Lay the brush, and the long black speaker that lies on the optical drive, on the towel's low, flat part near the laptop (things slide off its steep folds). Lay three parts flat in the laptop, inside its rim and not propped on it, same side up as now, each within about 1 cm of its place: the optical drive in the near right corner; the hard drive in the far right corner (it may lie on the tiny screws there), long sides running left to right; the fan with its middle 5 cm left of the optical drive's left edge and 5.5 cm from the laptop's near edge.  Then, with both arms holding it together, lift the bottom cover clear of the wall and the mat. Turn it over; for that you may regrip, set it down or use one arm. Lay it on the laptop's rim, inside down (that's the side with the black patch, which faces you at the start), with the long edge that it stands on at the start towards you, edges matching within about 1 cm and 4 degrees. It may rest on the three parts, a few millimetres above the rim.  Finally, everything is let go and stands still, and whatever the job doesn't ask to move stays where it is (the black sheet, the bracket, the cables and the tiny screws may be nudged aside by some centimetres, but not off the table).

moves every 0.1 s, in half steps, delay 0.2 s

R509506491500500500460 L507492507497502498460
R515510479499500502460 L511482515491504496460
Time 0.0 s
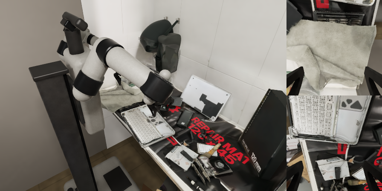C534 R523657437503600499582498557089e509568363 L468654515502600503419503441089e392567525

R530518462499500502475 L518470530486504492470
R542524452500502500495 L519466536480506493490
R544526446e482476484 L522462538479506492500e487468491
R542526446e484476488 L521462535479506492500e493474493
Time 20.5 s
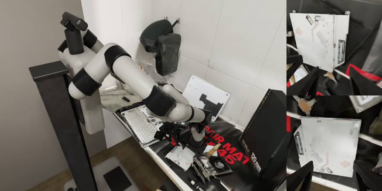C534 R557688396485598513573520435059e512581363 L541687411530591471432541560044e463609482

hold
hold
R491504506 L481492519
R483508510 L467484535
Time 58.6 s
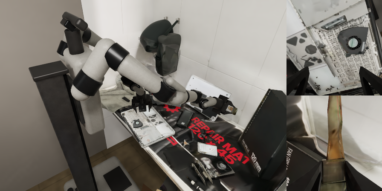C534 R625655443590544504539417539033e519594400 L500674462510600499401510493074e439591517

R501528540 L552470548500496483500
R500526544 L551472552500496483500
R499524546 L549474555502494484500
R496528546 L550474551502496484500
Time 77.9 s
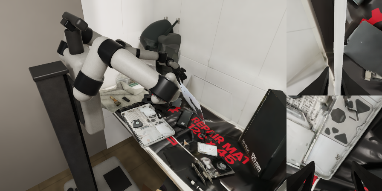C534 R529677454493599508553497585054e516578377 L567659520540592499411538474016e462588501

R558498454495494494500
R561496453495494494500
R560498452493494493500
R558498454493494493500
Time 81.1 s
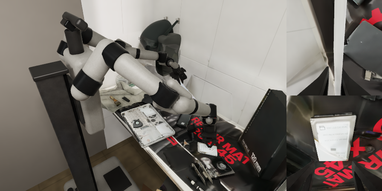C534 R588686410520598494529500596054e517585378 L567659520540592499411538474016e462588501

hold
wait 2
R497514500500500500533 L499500502500500500495
R497526498500500500533 L500500500500500500495
R495536496500500500519 L500500500500500500495
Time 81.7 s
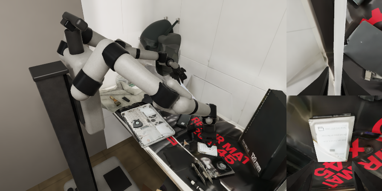C534 R589687410520598494529500596061e518585379 L567659520540592499411538474014e462588501

R497532498 L500500500500500500495
R498526499 L500500500500500500495
R502518501 L500500500500500500495
R499514502 L500500500500500500495
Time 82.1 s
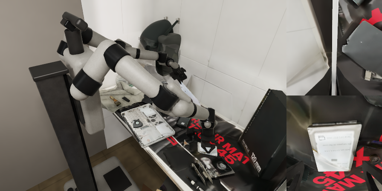C534 R588693409520598494528500596086e518589380 L567659520540592499411538474005e462588501

R498514503
R499512502 L500500500500500500506
R500512500
R499512502
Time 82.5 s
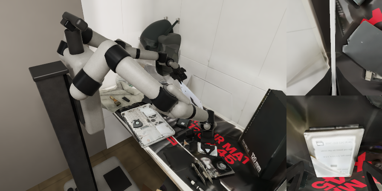C534 R588696410521598494529500596086e518591382 L567658520540592499411539474005e462588501

R499512502
R499508502
hold
hold
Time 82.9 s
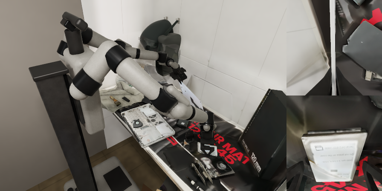C534 R588698409521598494529500596086e518593383 L567658520540592499411539474005e462588501

hold
R500500500500500500464
R500500500500500500464
R500500500500500500478
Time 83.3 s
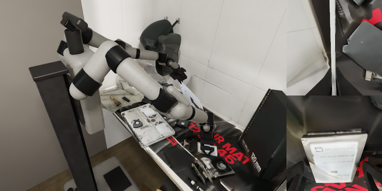C534 R588698409520598494529500596079e518593383 L567658520540592499411539474005e462588501

R500500500500500500484
R500500500500500500484
R500500500500500500484
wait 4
R500486500
R500472500
R494450501500502500490
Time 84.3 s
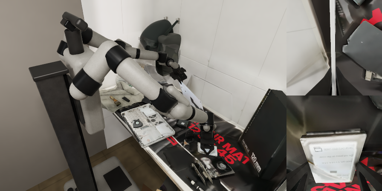C534 R588698410520598494529499596067e518592382 L567658520540592499411539474005e462588501

R498430499498506499490
R487438511498514496490
R469456519498522496490
R448478527497524500490
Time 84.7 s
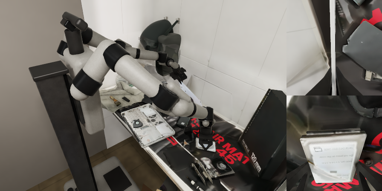C534 R585690412519598496530498595067e517587378 L567658520540592499411539474005e462588501

R447488528497524500490
R450490528497524500490
R452490529498524499490
R449494530498524499490
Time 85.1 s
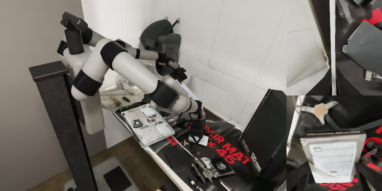C534 R575686420519598493545498589067e516581374 L567658520540592499411539474005e462588501

R443496530497524500490
R443496530497524500490
R444496536499524502490
R441496541499524502490
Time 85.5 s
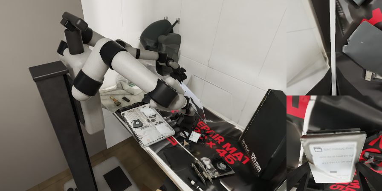C534 R564685426518598489560498580067e515580373 L567658520540592499411539474005e462588501

R440498538499522502490
R437498539499522502490
R439500537498524503490
R434502536499522504490
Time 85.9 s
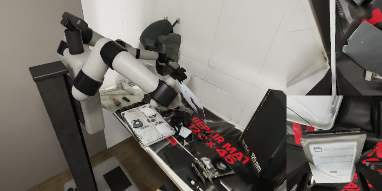C534 R554685434517598487572497569067e516583377 L567658520540592499411539474005e462588501

R438502534499520504490
R456504520498514503490
R464504516498512503490
R463504513499514502490
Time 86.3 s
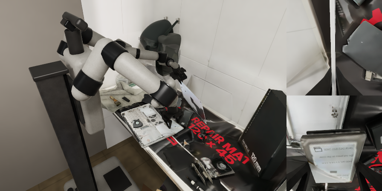C534 R544684441514598485582497558067e517587381 L567658520540592499411539474005e462588501

R461506516500512503490
R467506515499508504490
R483506510499506502490
R488508506
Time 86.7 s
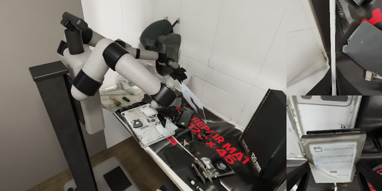C534 R537686444511598483586499551067e517590384 L567658520540592499411539474005e462588501

R490510503500506500490
R493510500498506499490
R493508503
R493508503500504500490
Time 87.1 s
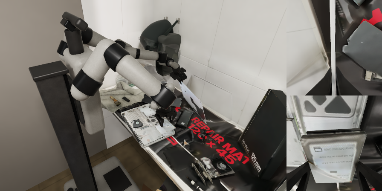C534 R534687446511598483587499549067e517593386 L567658520540592499411539474005e462588501

R492508501
R494506498
hold
hold
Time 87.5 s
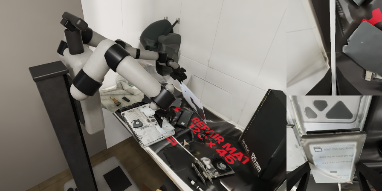C534 R533689447510598483588499548067e517594387 L567658520540592499411539474005e462588501

hold
R501500496
hold
hold
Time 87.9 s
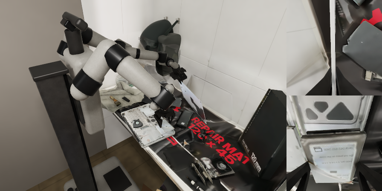C534 R533689447510598483588499548067e517595387 L567658520540592499411539474005e462588501

hold
R498502499500502500490
R498506499500504500490
R498510499
R498512499
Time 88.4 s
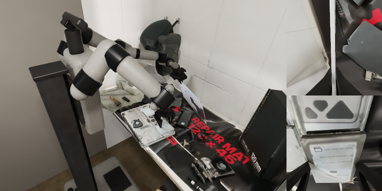C534 R533689446510598482589499547067e517595387 L567658520540592499411539474005e462588501

R498510499
R499510502
R500510503
R500510503
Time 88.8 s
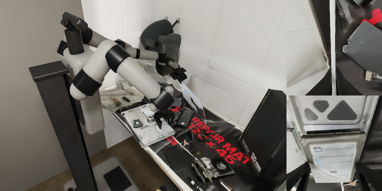C534 R532691446510598482589499545067e516597388 L567658520540592499411539474005e462588501

R499506502
R499502504
R501500506
R501500506
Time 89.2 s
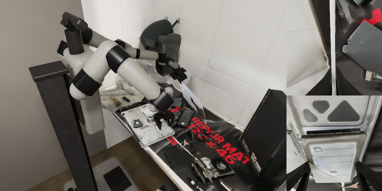C534 R532693445510598482589500545067e516598388 L567658520540592499411539474005e462588501

R501500506
R499500504
hold
hold
R502500501500500500514
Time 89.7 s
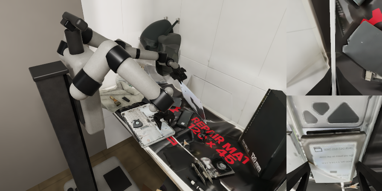C534 R532693446510598482589500545067e516598388 L567658520540592499411539474005e462588501

R500500500500500500508
R500500500500500500505
hold
hold
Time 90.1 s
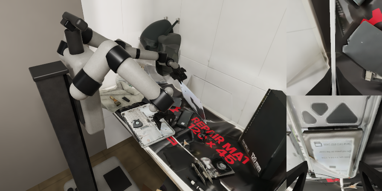C534 R533693446510598482589499545075e516598388 L567658520540592499411539474005e462588501

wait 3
R498482499
R498466499
R503436500
R504420491
